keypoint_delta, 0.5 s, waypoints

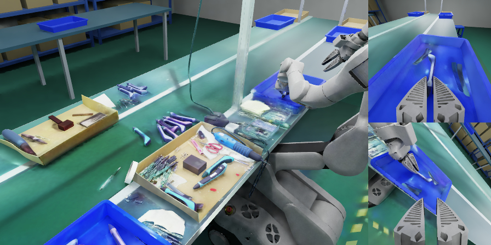R 789 597 1544, -36 82 45, 6 -46 88, 40. L 593 759 1540, 30 68 67, 91 0 -41, 18. Camera 792, 0 53 85, 100 0 0

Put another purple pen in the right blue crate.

R501501500499502495500498503 L501503500513498495487499507
